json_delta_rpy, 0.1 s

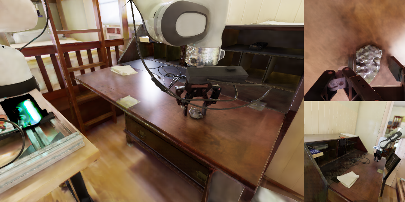R 371 -465 -4, 1 0 -100, -70 72 -1, 60. Camera -38 -641 274, 65 59 -48, 66 -75 -2

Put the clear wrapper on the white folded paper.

{"arm": {"position": {"x": -0.4, "y": -0.1, "z": -0.5}}}
